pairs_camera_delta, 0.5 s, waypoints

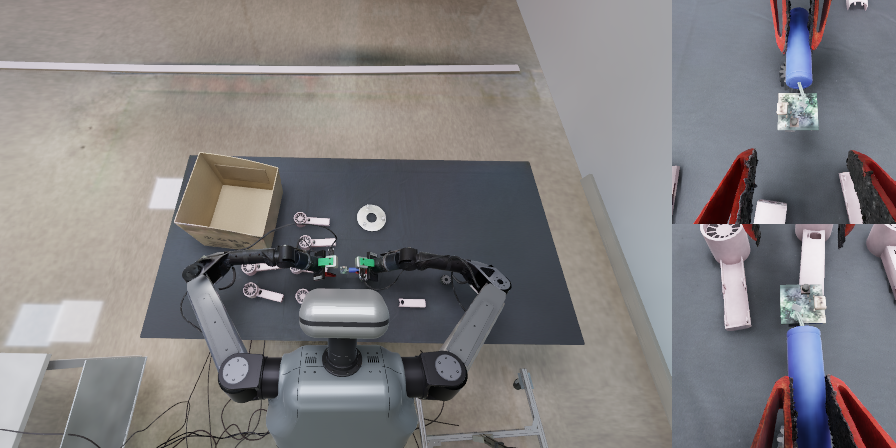R 90 183 1139, -72 26 64, 2 -92 40, 19. L -12 175 1122, 69 28 66, 0 92 -39, 46. Camera 1246, 2 -39 -92

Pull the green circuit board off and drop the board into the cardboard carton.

R: grip=-19 | L: position x=+47 y=+11 z=+26 rotation rx=+0.1 ry=+0.1 rz=+0.1 grip=-1
